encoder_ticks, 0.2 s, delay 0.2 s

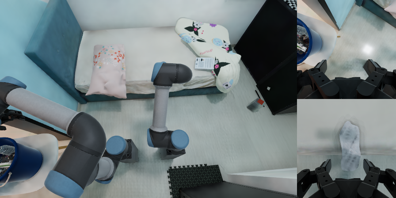R joints -190 -40 98 -159 -88 -9, 691 -183 34, 18 1 -98, -2 -100 -1, 68. L joints -117 -93 87 -90 -94 32, 122 694 553, 12 7 -99, 50 -86 0, 85. Camera -149 -3 1231, 46 -3 -89, -8 -100 -1
-118,1598,3162,244,1047,1942,68,715,992,3036,1019,976,2418,85

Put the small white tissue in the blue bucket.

-126,1626,3158,222,1048,1935,68,715,992,3036,1019,976,2418,85
